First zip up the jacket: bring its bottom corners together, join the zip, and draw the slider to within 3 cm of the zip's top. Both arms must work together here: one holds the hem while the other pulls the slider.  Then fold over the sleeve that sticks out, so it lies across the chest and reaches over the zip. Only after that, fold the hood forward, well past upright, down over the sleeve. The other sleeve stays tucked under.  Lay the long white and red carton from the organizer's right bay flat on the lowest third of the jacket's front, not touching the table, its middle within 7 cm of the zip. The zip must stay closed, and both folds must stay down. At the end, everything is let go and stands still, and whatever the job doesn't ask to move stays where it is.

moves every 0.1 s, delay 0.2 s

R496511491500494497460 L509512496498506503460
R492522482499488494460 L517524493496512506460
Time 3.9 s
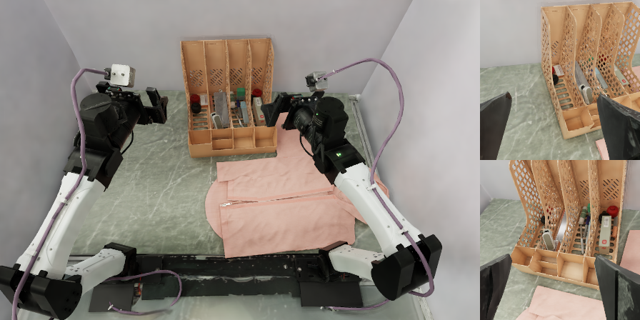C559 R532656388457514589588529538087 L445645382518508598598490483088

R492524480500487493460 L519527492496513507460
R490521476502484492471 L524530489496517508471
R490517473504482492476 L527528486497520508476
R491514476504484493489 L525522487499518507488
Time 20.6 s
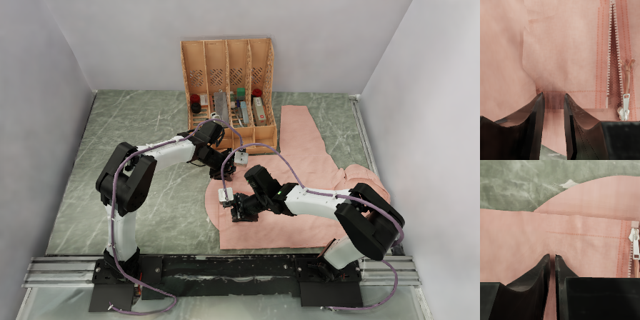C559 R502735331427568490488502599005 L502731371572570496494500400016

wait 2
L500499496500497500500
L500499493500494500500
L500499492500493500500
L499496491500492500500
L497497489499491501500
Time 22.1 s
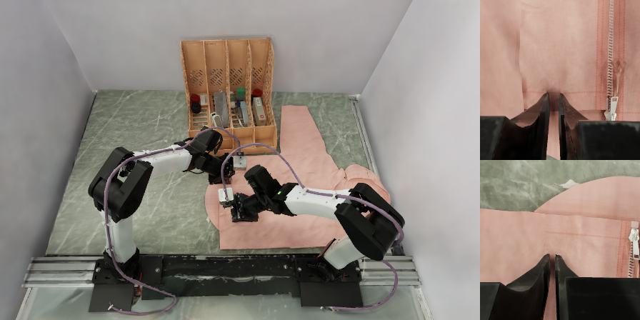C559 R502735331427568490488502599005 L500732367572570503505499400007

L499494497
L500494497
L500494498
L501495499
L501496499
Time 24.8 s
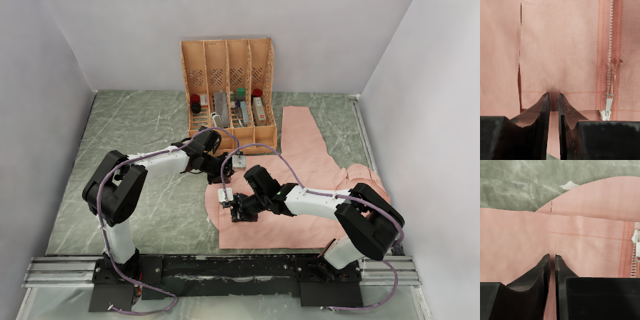C559 R502735331427567490488501599005 L500729366572569505506501400007

L483509498498501502494
L482512499498500503494
L484512499498500503494
L487511499498499503494
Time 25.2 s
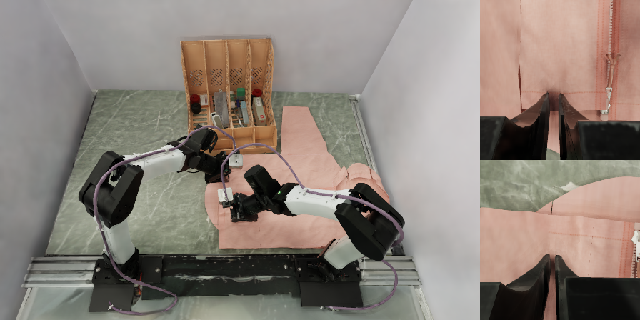C559 R502734331427567490488502599005 L498728366573568504505501400007

L490510499498499503494
L491510499498499503494
L491510499498498503494
L492510499498498503494
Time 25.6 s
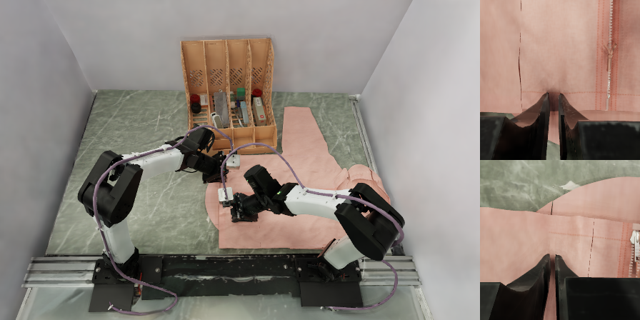C559 R502734331427567490488502599005 L496728366573568504504501400007

L492509499498498503494
L494508499498498503494
L495507500499499503494
L495507499499499503494
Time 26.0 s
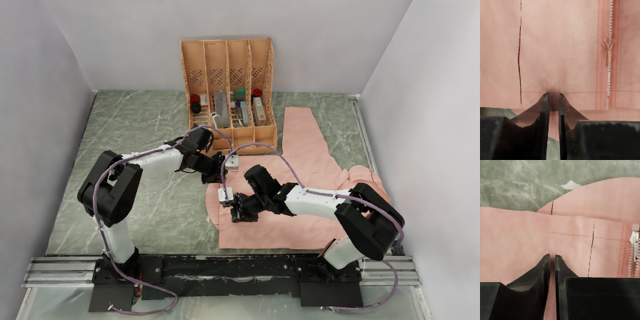C559 R502735331427567489488503599005 L495729366573568503504500400007

L495507500499499503494
L496506500499499503494
L496506500
L497505501
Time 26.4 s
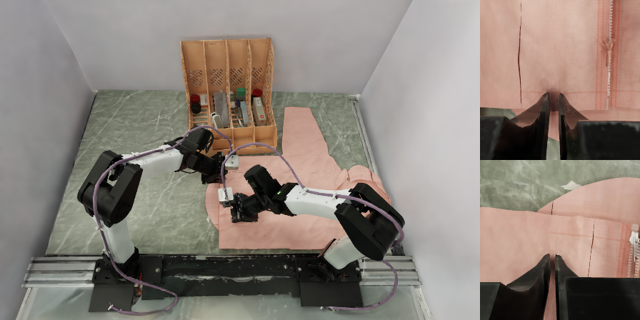C559 R502734331427567489488503599005 L495729366573568503504500400007

L497505501
L497505501
L497505501
L497504501
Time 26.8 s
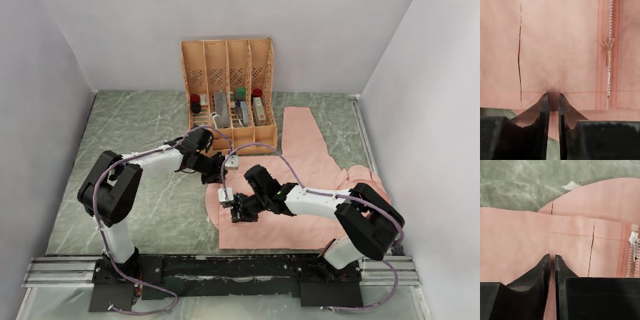C559 R502734331427567489487502599005 L495729366573568503504500400007

L498503501
L498502501
L498501501
hold
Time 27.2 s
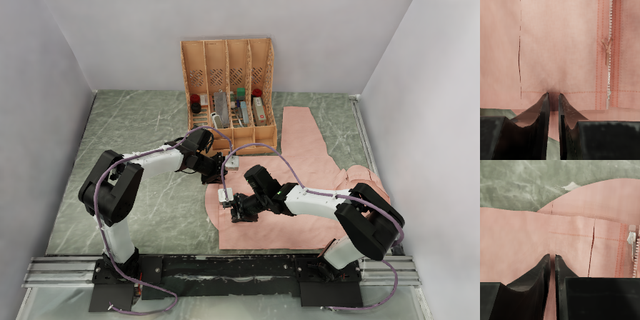C559 R502734331427567489487502599005 L495730366572569503505500400007

hold
hold
hold
hold
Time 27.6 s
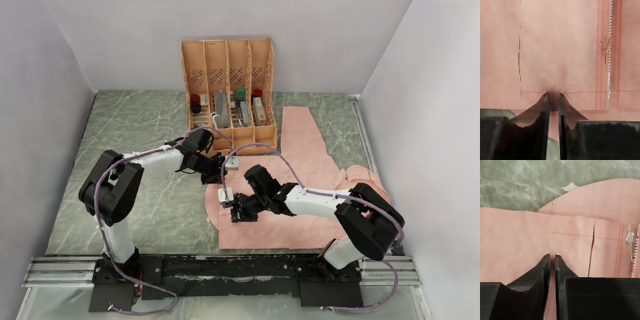C559 R502734331426567489487502599005 L494730366572569504505500400007

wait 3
L505497501
L510496502500502500494
L516496503
L521496504500503499494
L522495504501503498494
R500500498 L524493504502503497494
R500500497 L525492504503503496494
